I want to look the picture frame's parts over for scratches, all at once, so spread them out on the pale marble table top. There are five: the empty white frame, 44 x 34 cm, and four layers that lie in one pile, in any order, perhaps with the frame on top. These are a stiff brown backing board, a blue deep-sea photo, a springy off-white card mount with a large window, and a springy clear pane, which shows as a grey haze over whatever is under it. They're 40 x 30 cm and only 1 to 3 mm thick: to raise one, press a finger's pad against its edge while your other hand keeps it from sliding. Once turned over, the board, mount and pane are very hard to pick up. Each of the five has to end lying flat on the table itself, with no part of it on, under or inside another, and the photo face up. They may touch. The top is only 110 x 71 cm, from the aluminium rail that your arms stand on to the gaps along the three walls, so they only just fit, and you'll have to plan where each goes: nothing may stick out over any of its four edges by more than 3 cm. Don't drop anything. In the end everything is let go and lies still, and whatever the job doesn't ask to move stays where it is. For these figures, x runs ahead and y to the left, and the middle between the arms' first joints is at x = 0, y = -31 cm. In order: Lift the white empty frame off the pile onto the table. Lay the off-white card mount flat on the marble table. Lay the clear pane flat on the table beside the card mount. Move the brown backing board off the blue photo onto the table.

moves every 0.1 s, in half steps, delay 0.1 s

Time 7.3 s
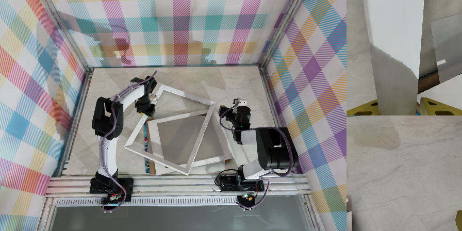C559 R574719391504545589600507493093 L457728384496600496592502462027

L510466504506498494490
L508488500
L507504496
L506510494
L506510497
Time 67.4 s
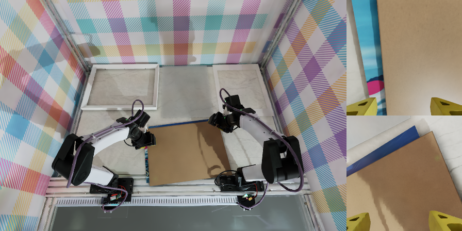C559 R548722363466591525588540474047 L463731340527596502595473514045

R526526455479438490500
R527528453479440490500
R528530455477440489500
R524528465483450491500
R520524477487460493500
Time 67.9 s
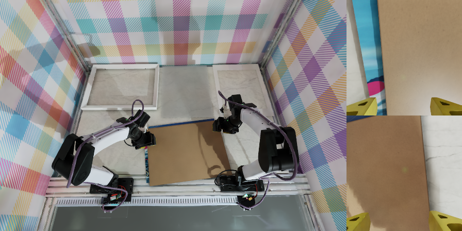C559 R553726358470595508595530499047 L463731340527596503595473514045

R514520480489474497500
R509520480486484500500
R503516483487490501500
R501514484487494504500
R500510486487496504500
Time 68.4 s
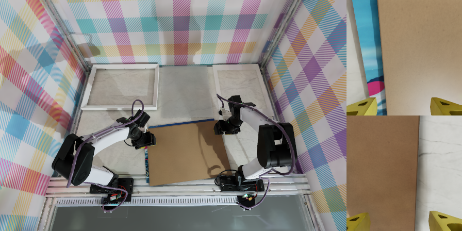C559 R556730356475597501596525514047 L463731340527596503595473514045

R500510486487498504500
R499510484487498504500
R500508486487500504500
R499506487490500504500
R496500493494500506500
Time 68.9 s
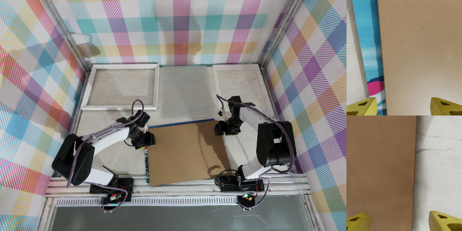C559 R557731354475597498596525514047 L463731340527596503595473514045

R493496499497500506500
R492496500
R493496501
R496498501
hold
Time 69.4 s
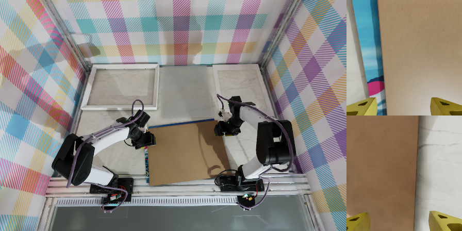C559 R556731354473596495595527513047 L463731340527596503595473514045

hold
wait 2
R497510503503500500500 L503508503503500500500
R492516506 L508512506
R490522507506500500500 L511516509504500499500
R489526508506500500500 L514516514506500497500
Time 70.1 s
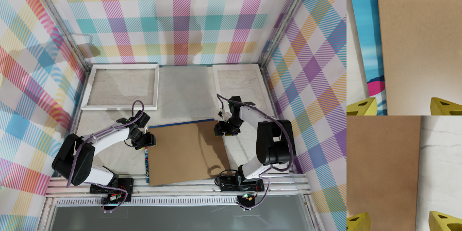C559 R556731354473596495595528513047 L463731340527596502595473514045

R490522507506500500500 L510514513
R492524497 L506514508
R493524490500502500500 L503514503500500500500
R496526484497502500500 L499518499
R494524486 L499516499497500503500
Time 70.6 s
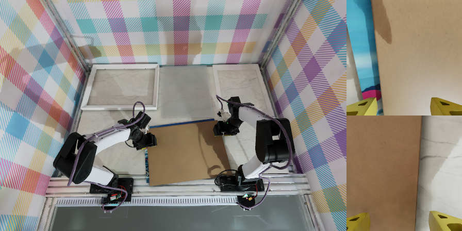C559 R555733355473596497595527514047 L464734340528596503595472514045

R494520489 L500512500
R494516492 L503506503
R494514494 L501504504
R494512494 L503504506
R494510494 L501506504
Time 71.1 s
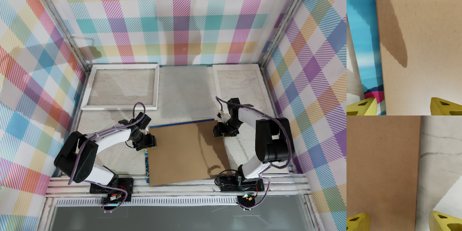C559 R555735354473596496595528513047 L463735340527596502595473514045

R497506497 L503504506
R497506497 L503504503
R497506494 L503504503
R489506494 L508504506
R480506491 L513502507
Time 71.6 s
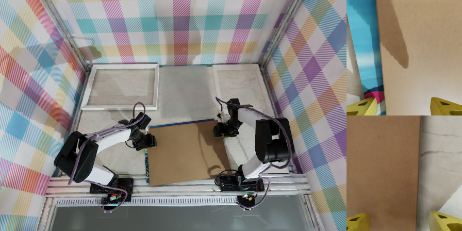C559 R555735354473596496595528512047 L463735340527596502595473514045

R482504490 L511502506
R483504491 L514502506
R500500500 L500500500
R500500500
hold
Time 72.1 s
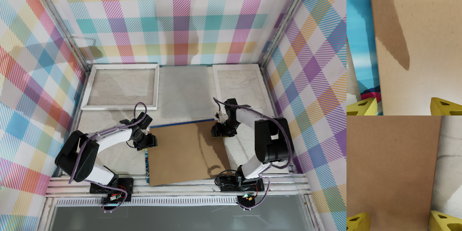C559 R553735354473596497595528513047 L464735340526596503595474514045

hold
R496500499 L508502503
R490502496 L514502506
R489502497 L516502507
R483502494 L513502507
R484502493 L510504507
R482502493 L510502507
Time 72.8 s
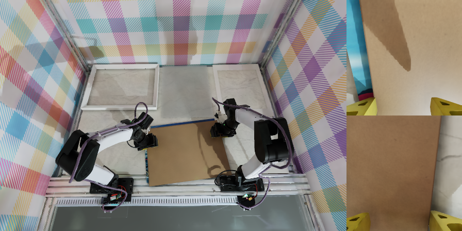C559 R552735354473596497595527513047 L465735340526597503596474514045

R476502490 L510502507
R472502489 L510502507
R469502489497498506500 L510502507
R470502487496498507500 L510502507
R470500487496498510500 L510502507
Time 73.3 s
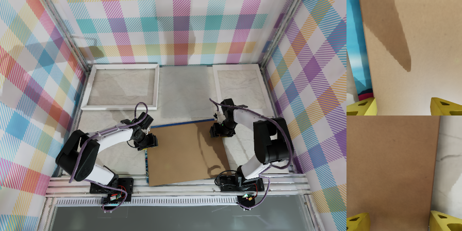C559 R552736354478597497597522512047 L465735340526597503596474514045

R470500487497496511500 L510502507
R470500487496496513500 L510502507
R470500487496496513500 L510502507
R470500487496496513500 L510502507
R470500487496496513500 L510502507
R469500489496496513500 L510502507
R473496482494496511500 L510502507
R476490476490496510500 L510502507
R465480479493492518500 L510502507
R453468482494490525500 L510502507
R455450480497492540495 L510502507
R456432482503494554495 L510502507
R456416482507498566494 L511502506
